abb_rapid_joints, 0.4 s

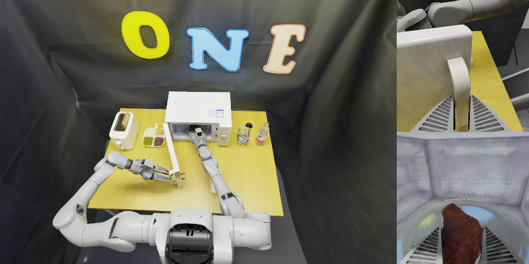R joints -51 7 -23 -64 4 -15 -8, 756 40 80, 90 25 -35, 27 -96 0, 62. L joints 84 73 3 -105 -36 -2 -72, 344 165 156, -3 -82 -57, -100 3 0, 23. Camera -111 -39 1319, 55 3 -83, 4 -100 -2
T_ROB_R: MoveAbsJ [-51.4,6.9,-22.5,-64.4,3.9,-14.6,-7.8], vmax, fine, tool0;
T_ROB_R: g_MoveTo 62.4;
T_ROB_L: MoveAbsJ [84.0,73.3,3.3,-105.1,-35.6,-2.2,-71.9], vmax, fine, tool0;
T_ROB_L: g_MoveTo 22.6;

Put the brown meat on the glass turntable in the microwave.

T_ROB_R: MoveAbsJ [-50.5,7.5,-22.5,-61.2,3.8,-11.9,-8.4], vmax, fine, tool0;
T_ROB_R: g_MoveTo 88.4;
T_ROB_L: g_MoveTo 0.0;
